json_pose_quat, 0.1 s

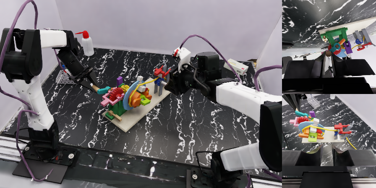R 285 -96 176, 53 77 -37, 83 -55 5, 33. L 261 208 124, -7 -53 -85, 83 -51 25, 18. Camera -351 -97 716, 71 13 -69, 18 -98 0
{"right": {"position": [0.285, -0.096, 0.176], "rotation": [0.248, -0.721, -0.406, -0.505], "gripper": 0.033}, "left": {"position": [0.261, 0.208, 0.124], "rotation": [0.227, 0.853, 0.443, -0.159], "gripper": 0.018}}

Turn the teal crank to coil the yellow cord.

{"right": {"rotation": [0.248, -0.720, -0.406, -0.504]}, "left": {"position": [0.262, 0.207, 0.126], "rotation": [0.234, 0.851, 0.443, -0.160], "gripper": 0.000}}
